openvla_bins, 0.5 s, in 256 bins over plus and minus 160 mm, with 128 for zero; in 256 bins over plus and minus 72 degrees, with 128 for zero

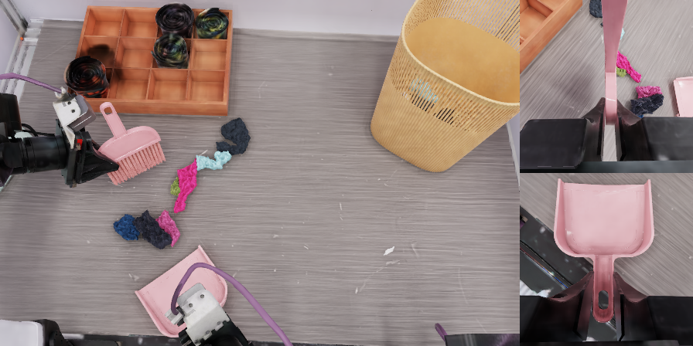R -83 265 744, -46 -27 84, 79 -56 25, 25. L -269 -22 808, 78 -14 61, 52 69 -51, 10. Camera 863, 2 -40 -92

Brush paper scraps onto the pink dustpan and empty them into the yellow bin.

118 117 123 126 128 131 0 103 138 148 131 125 121 0
